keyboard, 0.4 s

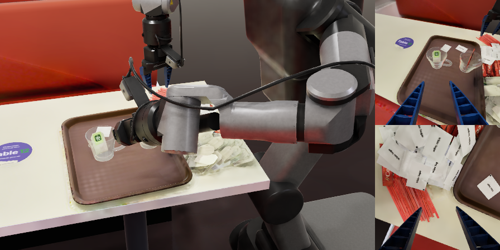R -96 666 1287, 2 100 -6, -71 -3 -71, 66. L -141 570 868, -49 53 69, 81 -1 58, 46. Camera 739, 0 53 85, 100 0 0

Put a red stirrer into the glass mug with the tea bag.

R> d30 f10 w26 i2 q8 j1
